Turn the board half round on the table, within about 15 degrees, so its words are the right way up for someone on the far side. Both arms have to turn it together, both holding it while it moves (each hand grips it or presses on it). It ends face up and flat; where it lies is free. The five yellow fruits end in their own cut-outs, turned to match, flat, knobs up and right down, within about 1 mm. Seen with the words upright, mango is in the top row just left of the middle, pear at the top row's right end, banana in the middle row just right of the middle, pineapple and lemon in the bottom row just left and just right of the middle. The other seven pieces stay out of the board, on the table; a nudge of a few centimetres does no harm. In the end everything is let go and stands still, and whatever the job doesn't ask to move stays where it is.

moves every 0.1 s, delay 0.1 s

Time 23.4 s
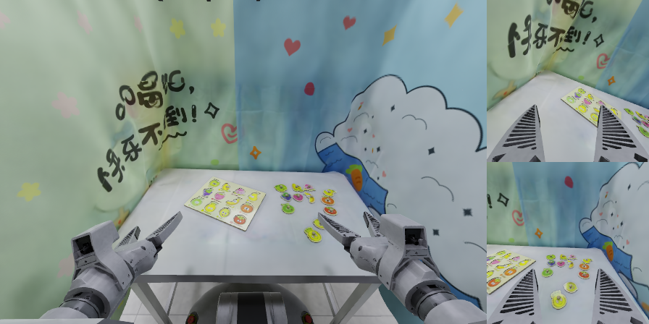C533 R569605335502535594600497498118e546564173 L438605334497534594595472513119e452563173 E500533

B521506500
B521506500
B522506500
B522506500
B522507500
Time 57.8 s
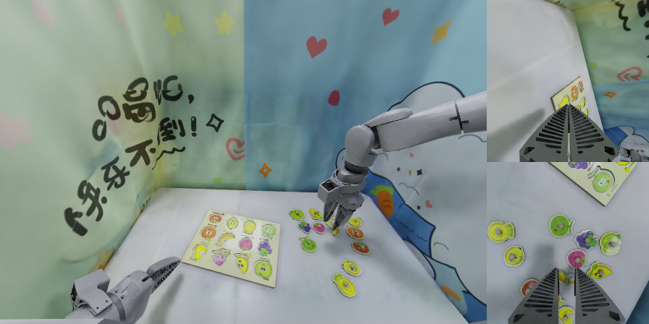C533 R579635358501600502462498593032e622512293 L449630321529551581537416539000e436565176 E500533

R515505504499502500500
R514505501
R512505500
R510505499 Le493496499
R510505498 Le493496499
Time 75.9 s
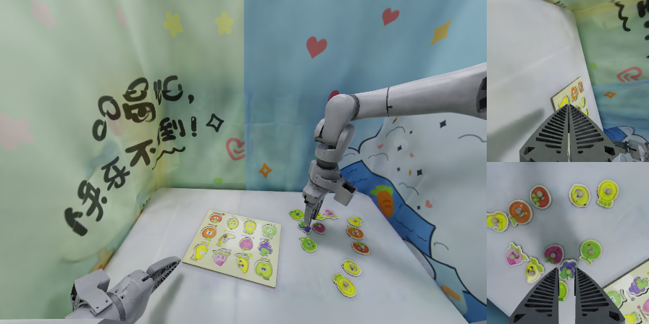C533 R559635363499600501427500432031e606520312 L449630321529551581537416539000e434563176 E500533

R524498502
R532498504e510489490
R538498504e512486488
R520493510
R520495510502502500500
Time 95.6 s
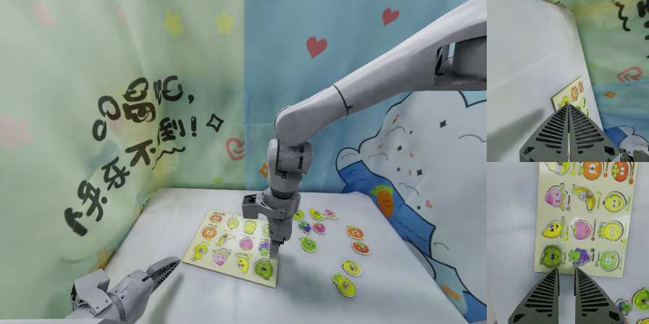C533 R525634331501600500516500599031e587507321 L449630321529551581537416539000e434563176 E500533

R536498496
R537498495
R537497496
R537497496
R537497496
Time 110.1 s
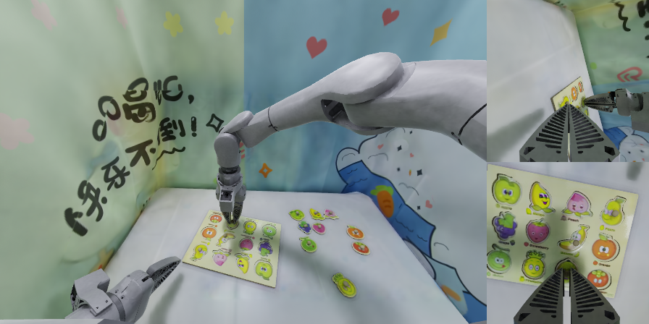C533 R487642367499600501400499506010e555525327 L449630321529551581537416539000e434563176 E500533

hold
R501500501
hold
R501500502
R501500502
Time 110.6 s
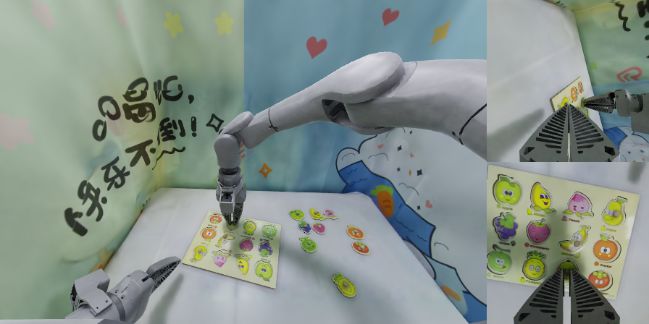C533 R487642366500600501400499506010e555525327 L449630321529551581537416539000e434563176 E500533

R500501503
R500501503
R500502501
R500502499
R500502499
R500502499
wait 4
R499501500
R499501500500499500517
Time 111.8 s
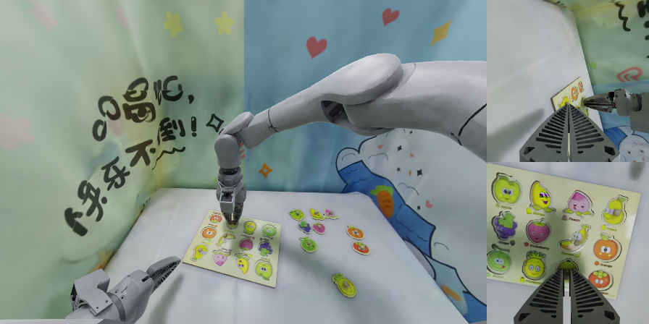C533 R487642367500600502400499506010e555525327 L449630321529551581537416539000e434563176 E500533

R500500499500499500517
R500498499500500500518
R500496500500500500509
R503488499500503500506
R505479498500506500500
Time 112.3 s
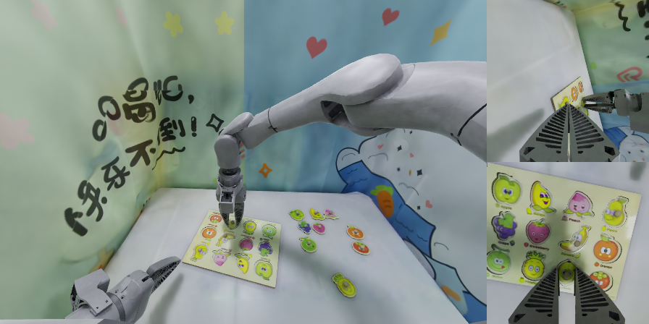C533 R487642367500600501400500506031e556524327 L449630321529551581537416539000e434563176 E500533

R513478494500512500500
R518481490501518501500
R527487487501519500500
R532490486501517500500
R527492488501513500500
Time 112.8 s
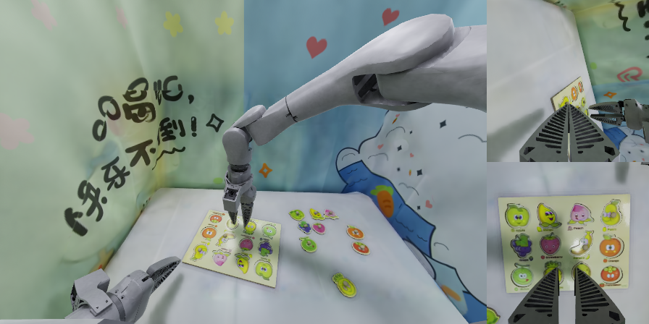C533 R496636361500600501404500530031e566514326 L449630321529551581537416539000e434563176 E500533

R527493487501512500500
R529495484501512500500
R532495483500513500500
R520495491500508500500e522496494
R520496491501508500500e523498493
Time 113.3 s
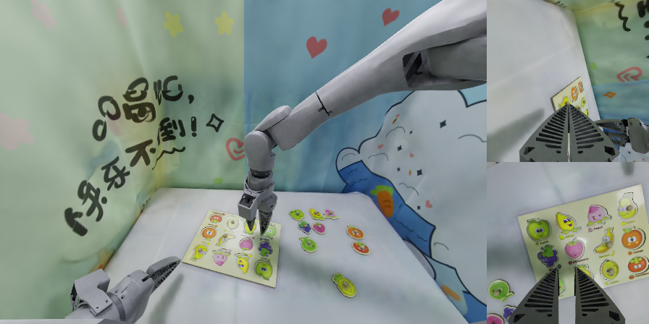C533 R511634352500600501413500548031e579506323 L449630321529551581537416539000e434563176 E500533

R525497484501510501500
R531497481500511501500
R520496490500507500500
R520497490500507500500
R526498485501510500500
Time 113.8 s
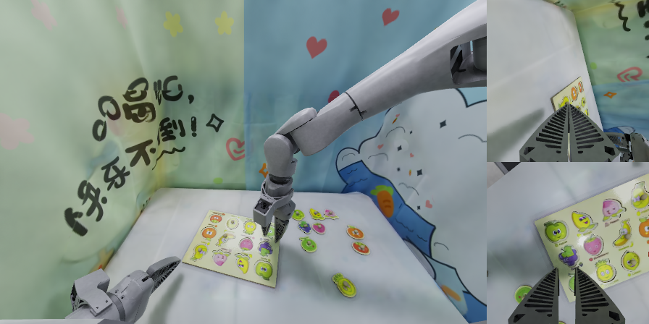C533 R523634345500600501420500560031e591504319 L449630321529551581537416539000e434563176 E500533

R531497482501511500500
R519496490501507500500
R520497490500507500500e522501487
R526498485500510500500e527503482
R532499481500511500500
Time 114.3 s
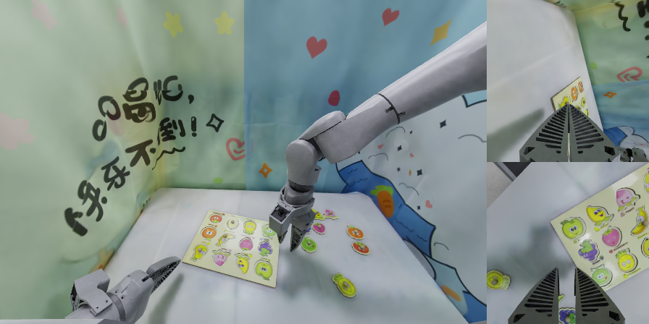C533 R536634337501600501430500571031e601503312 L449630321529551581537416539000e434563176 E500533

R519497490501507501500
R519497491501507501500
R526498487501510500500
R530498484501512500500
R518497491501508501500
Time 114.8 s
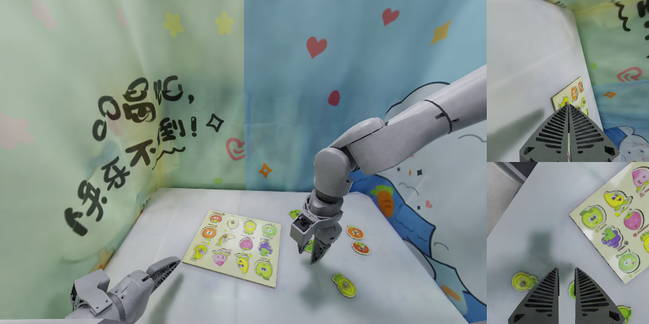C533 R550635329501600501442500581031e612503302 L449630321529551581537416539000e434563176 E500533

R518497491501508501500
R525498488501511500500
R528498486501512500500
R517497494502508500500e518510473
R513496497502508501500e516513474
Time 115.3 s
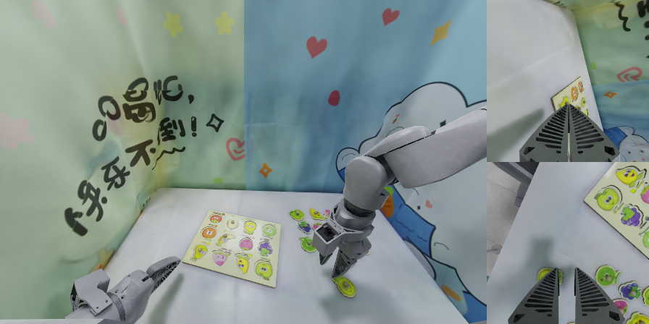C533 R562635320501600500456501590031e622504289 L449630321529551581537416539000e434563176 E500533

R515498492501510501500
R515499492501510500500
R512498497502508500500
R509498499501506500500e507509482
R506498502501505500500e506510485
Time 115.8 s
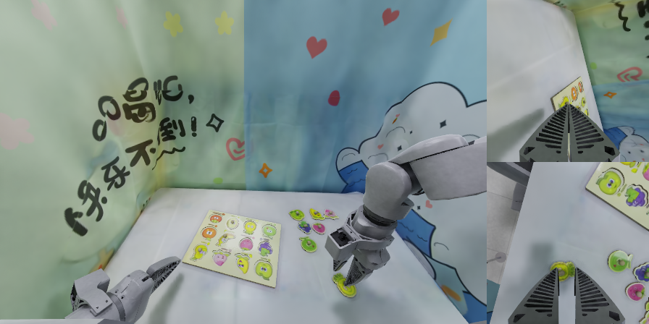C533 R570636316501600500470500595031e628508279 L449630321529551581537416539000e434563176 E500533

R505501498500505500500
R505502497500505500500
R505501499501504500500
R504501499501504500500
R504501500501504500500
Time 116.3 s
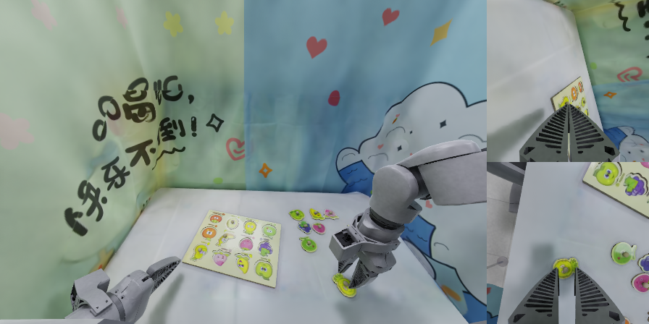C533 R573637314501600500477500597031e630512274 L449630321529551581537416539000e434563176 E500533

R505501500501504500500
R503500501
R500499502e499496501
R500499502e499495502
hold
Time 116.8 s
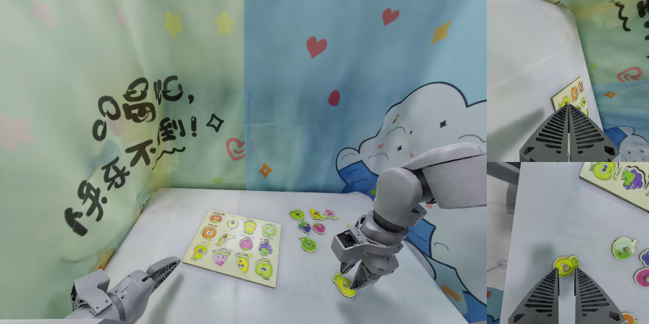C533 R574637314501600501481499598031e630513272 L449630321529551581537416539000e434563176 E500533

hold
hold
hold
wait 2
R499505499
R498509499
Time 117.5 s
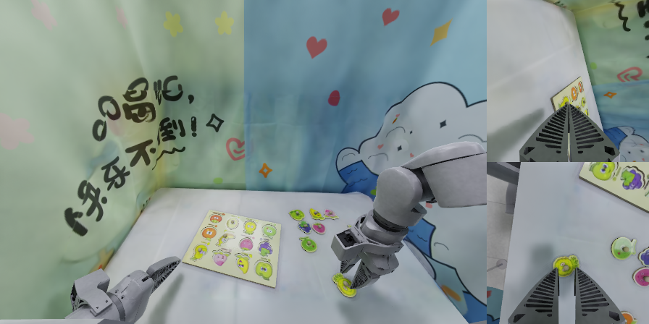C533 R574637314501600501481499598031e630512273 L449630321529551581537416539000e434563176 E500533

R498509500
R501508501
R502507502
R501506503
R501504503
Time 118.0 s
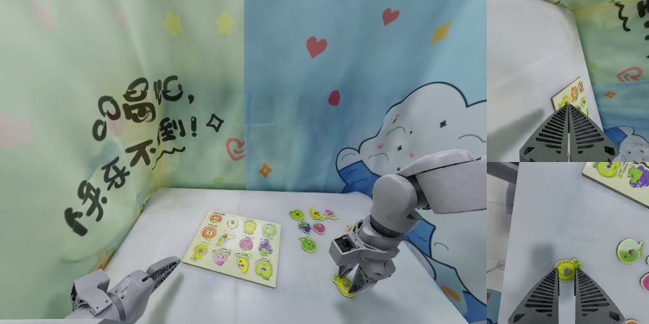C533 R573641313501600501481500598031e630514274 L449630321529551581537416539000e434563176 E500533

R502504503
R502505503
R501505503
R501503504
R501501504500500500495
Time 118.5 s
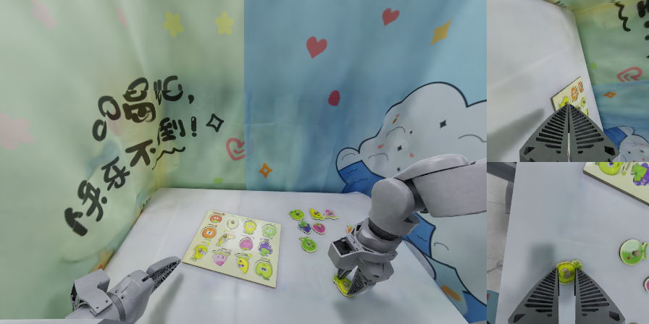C533 R573643312501600500481500598031e630515275 L449630321529551581537416539000e434563176 E500533

R501501504501500500495
R500500503501500500492
R500500502501500500492
R501500501500500500492
R501500501500500500492
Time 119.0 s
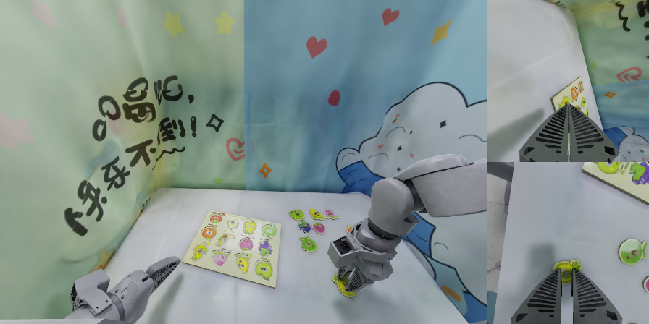C533 R573643313501600501481499598019e630516275 L449630321529551581537416539000e434563176 E500533

R501500501500500500492
R500500501500500500493
R500500500500500500495
R500500500500500500495
R500500500500500500495
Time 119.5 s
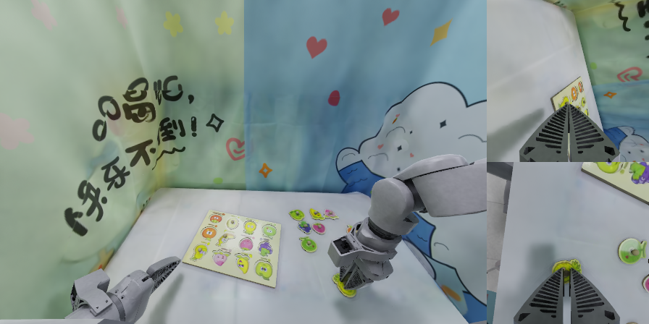C533 R574643314501600501481499598010e630515275 L449630321529551581537416539000e434563176 E500533

R499490501500498500506
R498480502500496500500
R494479506501488500500
R492484508501482500500
R491489507500480500500
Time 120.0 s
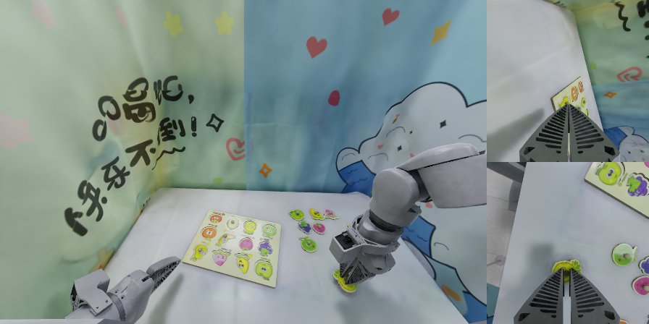C533 R572637315501600501471499596010e629510275 L449630321529551581537416539000e434563176 E500533

R491491508500480500500
R488493510500480500500
R485493513501480500500
R483496511500480499500
R482497511499479499500e491503521
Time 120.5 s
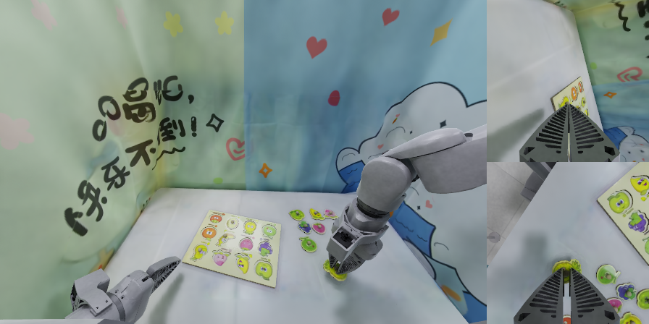C533 R565633321500600502440498580010e625502282 L449630321529551581537416539000e434563176 E500533

R481500511499479499500e492508521
R478501510499481500500
R477501511499480500500
R477501513499480500500
R476502514499480500500
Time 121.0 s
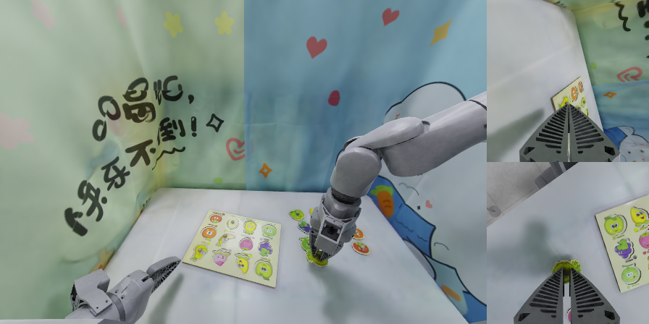C533 R553631329500600503415498553010e619502294 L449630321529551581537416539000e434563176 E500533

R475502515499480499500
R474502516499479499500
R474502516499479499500e477507526
R474503516499480500500e477509524
R474504514498480500500
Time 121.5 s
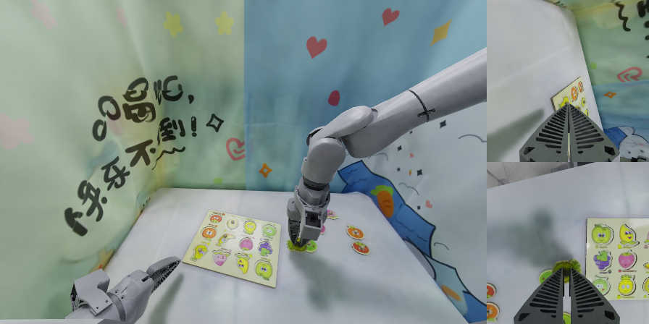C533 R539631339500600503402499520010e607502307 L449630321529551581537416539000e434563176 E500533

R472503516499480500500
R471503516499480500500
R471503515499479500500
R472503515499479500500
R472504514499480500500e473516517
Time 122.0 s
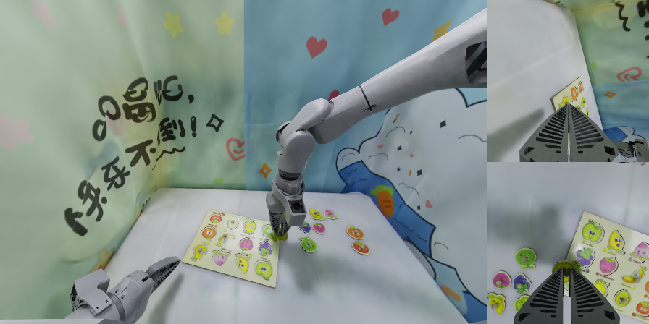C533 R526631348499600502401500485010e594505317 L449630321529551581537416539000e434563176 E500533

R473504514499480500500e473518515
R476505512499480500500
R475504511499480500500
R476504510499480500500
R477505509499480501500
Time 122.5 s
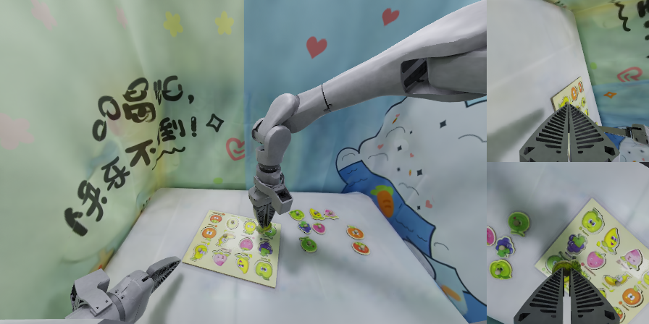C533 R513632356499600502412501452010e580512324 L449630321529551581537416539000e434563176 E500533

R480505507498480501500
R481505505498480500500
R484506503498480500500
R485506500498480500500
R489510498498484500500
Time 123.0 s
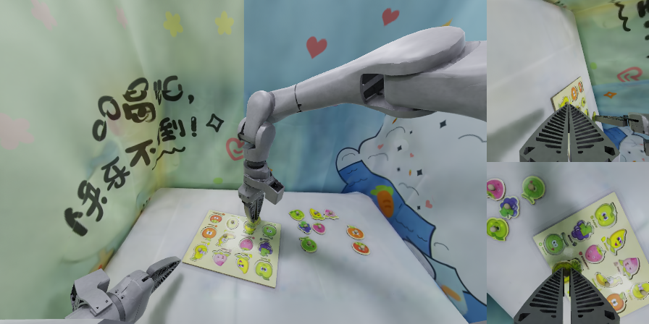C533 R505633362499600502435501424010e568519327 L449630321529551581537416539000e434563176 E500533

R491512496498490500500
R493511496498493501500e491499500
R494508496499496501500e493493500
R496505500
R496505499
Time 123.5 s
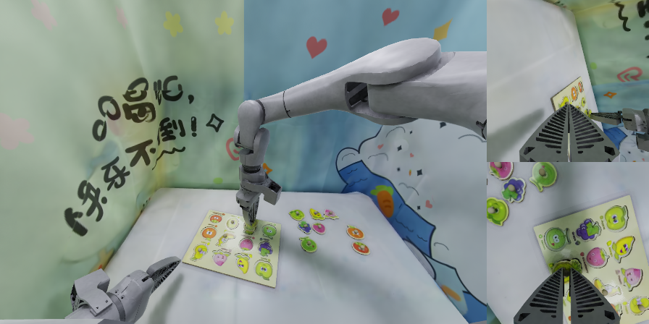C533 R502638362499600500447500415010e563522327 L449630321529551581537416539000e434563176 E500533

R497504497
R498506497e495493500
R498507498e494492500
R494502499
R495501498
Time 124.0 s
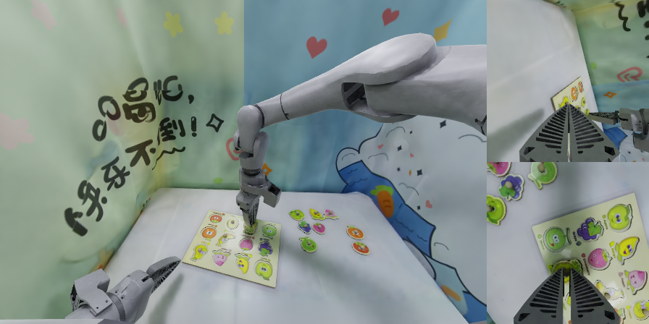C533 R502640362499600501447500415010e562520327 L449630321529551581537416539000e434563176 E500533

R497502498
R498502498
R498501498e497494500
R498501498e496494500
R495499499
R496500497
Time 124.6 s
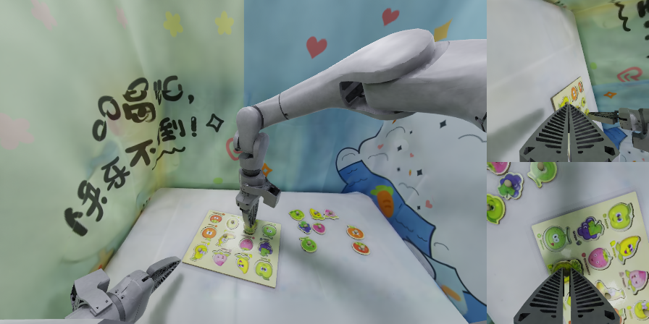C533 R502641362499600501447500415010e561519327 L449630321529551581537416539000e434563176 E500533

R497500497
R497500498
hold
hold
hold
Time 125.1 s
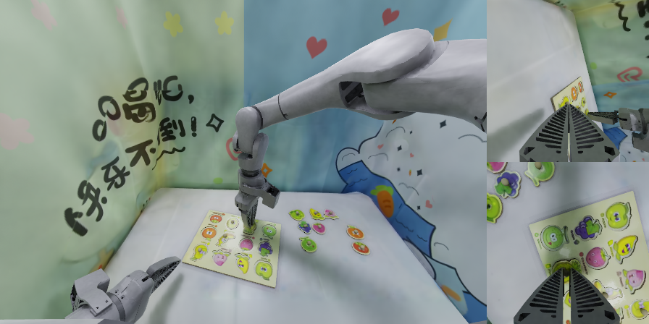C533 R501641361498600500447499415010e561519327 L449630321529551581537416539000e434563176 E500533

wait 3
R502501500
R502502499
R502503499
R502502500
R501502500
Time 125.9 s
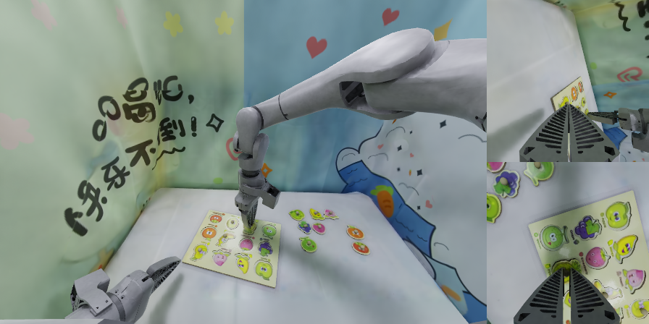C533 R501641361498600500447499415010e561518327 L449630321529551581537416539000e434563176 E500533

R501503500
R501503501e496496500
R501503501e495495500
R499500501
R499500501
R500501500
hold
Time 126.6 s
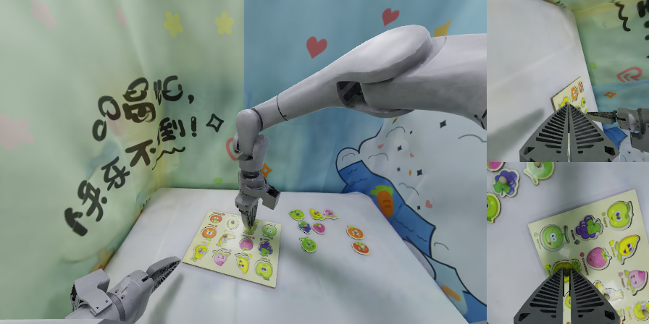C533 R501642361498600500447499415011e560517327 L449630321529551581537416539000e434563176 E500533

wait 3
R501502500
R501501500500500500517
R501501500500500500517
R501499499500500500518
R500497500500500500509
R506485502500500500505
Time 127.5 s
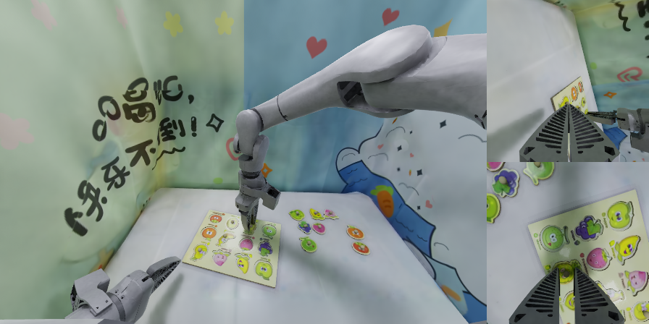C533 R502642361498600500447499415030e561517327 L449630321529551581537416539000e434563176 E500533

R511473503
R523476506
R530484509
R536490509500499500500e524486496
R525494506e514488497
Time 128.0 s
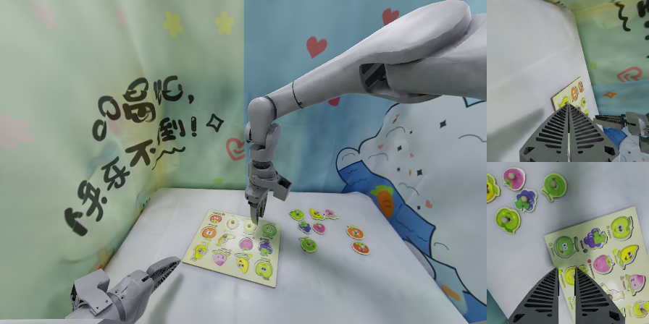C533 R511635363498600500448499415032e568511326 L449630321529551581537416539000e434563176 E500533

R521494508
R528496509
R536497510
R522497506
R522497506500499500500
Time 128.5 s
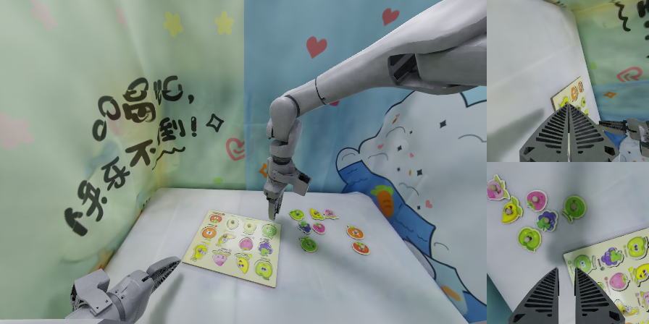C533 R526634367499600500448499415032e577508324 L449630321529551581537416539000e434563176 E500533

R529497508
R536498510
R522498507
R522498506
R529498508
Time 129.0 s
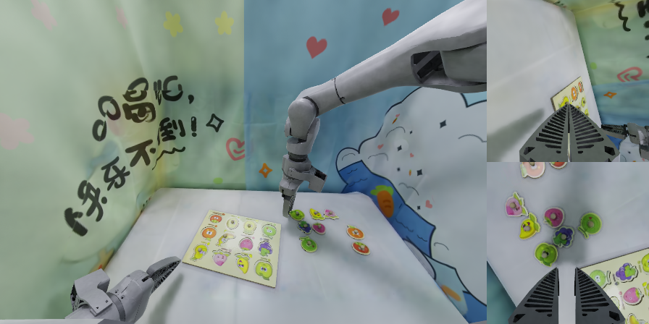C533 R539634370499600500449499414032e585507322 L449630321529551581537416539000e434563176 E500533

R536498510
R521498507
R521499507500499501500e515503494
R528499509e517504492
R530501507
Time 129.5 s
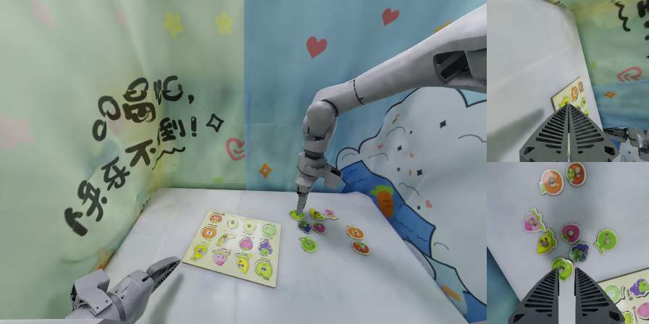C533 R553634374499600500451499413032e592507319 L449630321529551581537416539000e434563176 E500533

R524501505
R518501506
R516502507
R514502506
R511503504
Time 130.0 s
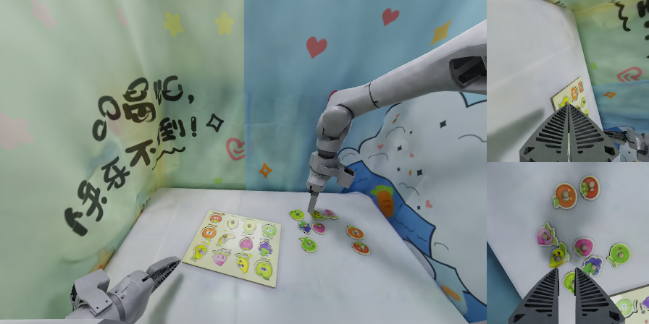C533 R564635376499600500450499413032e597508316 L449630321529551581537416539000e434563176 E500533

R509503502
R508503502500499500500
R507502502
R507502501
R507502501
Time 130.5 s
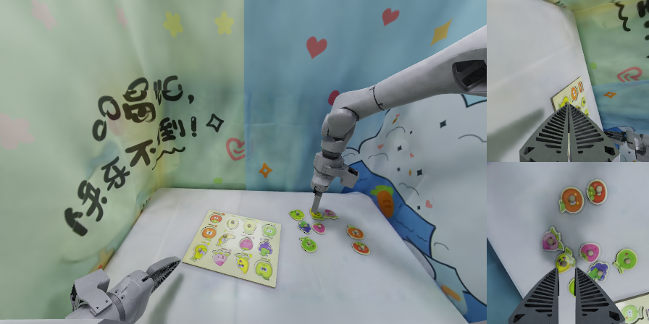C533 R567636377499600500451499413032e598509316 L449630321529551581537416539000e434563176 E500533

R507502502
R505501502
R502501501
R501500500
hold
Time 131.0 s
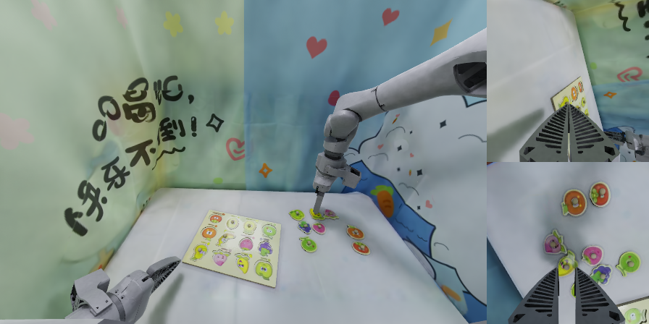C533 R569637378498600500451499413032e599509316 L449630321529551581537416539000e434563176 E500533

hold
R501505500
R501509500
R501509500
R501508501
R501507501
R500507501
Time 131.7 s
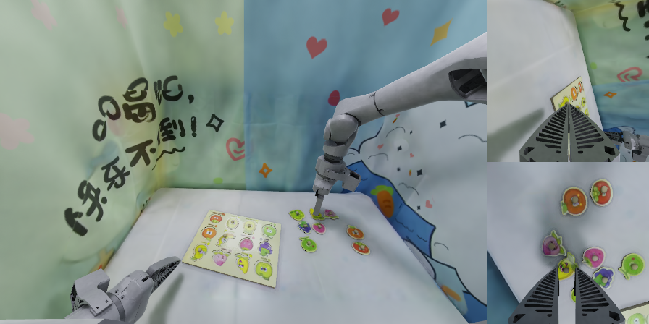C533 R570640377498600500451499413032e599511316 L449630321529551581537416539000e434563176 E500533

R500504501
R499504502
R499504502
R499504502
R499502502
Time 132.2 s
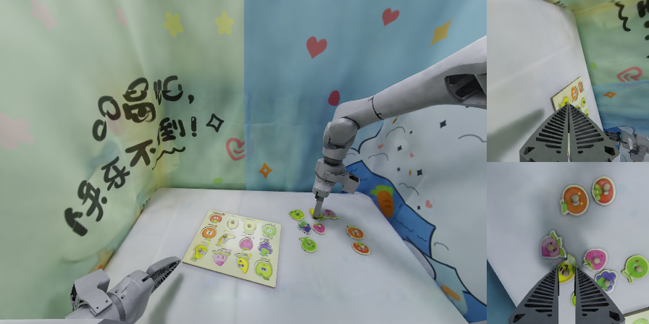C533 R570643377499600499451499413032e599513316 L449630321529551581537416539000e434563176 E500533

R499501502501500500495
R499500502501500500495
R498500500500500500492
R497500500500500500492
R497500500500500500492
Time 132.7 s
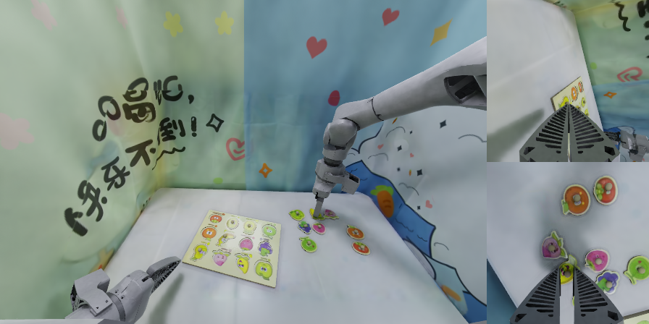C533 R570643378499600500451500413023e599513316 L449630321529551581537416539000e434563176 E500533

R498500501500500500492
R499500500500500500492
R500499500500500500493
R500499500500500500495
R500500500500500500495
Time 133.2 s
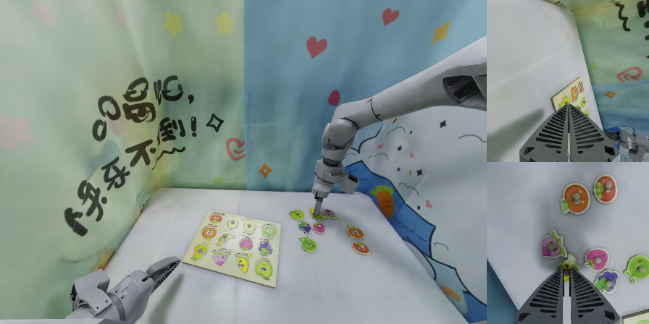C533 R570644378499600500451500413011e598513316 L449630321529551581537416539000e434563176 E500533

R500500500500500500495
R499490499500502500506
R498480499500504500500
R496480500501511500500
R496486500501518500500
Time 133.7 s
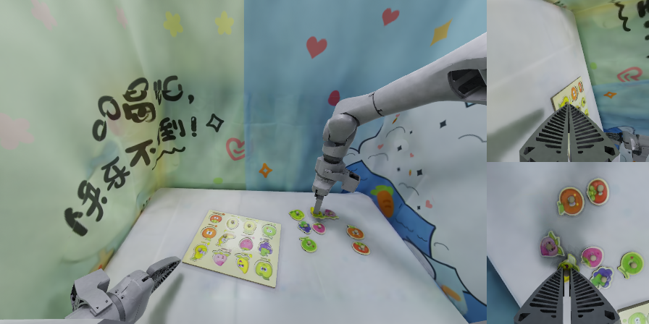C533 R569639377499600500446499416011e599511316 L449630321529551581537416539000e434563176 E500533

R497491497500520500500
R497493497500520499500
R495496494500520499500
R494496493500519499500
R494497492500519500500
